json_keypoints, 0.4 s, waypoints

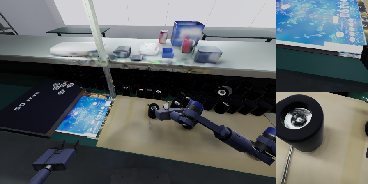R 558 -169 151, 67 11 -74, 16 -99 -1, 82. L 363 434 97, 88 2 -47, 2 -100 -1, 82. Base. Camera 177 -2 731, 70 2 -71, 1 -100 -2
{"right": {"points": [478.2, -182.9, 239.6, 550.2, -119.1, 151.6, 566.3, -219.8, 150.8]}, "left": {"points": [257.7, 431.9, 153.6, 364.4, 383.4, 96.3, 362.5, 485.4, 97.4]}, "base": [0.0, 0.0, 0.000]}

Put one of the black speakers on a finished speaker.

{"right": {"points": [479.1, -184.0, 240.5, 550.2, -119.1, 152.5, 566.8, -219.7, 150.8]}, "left": {"points": [257.5, 432.2, 154.0, 364.3, 383.9, 96.8, 362.3, 485.8, 97.9]}, "base": [20.2, 2.7, 0.013]}
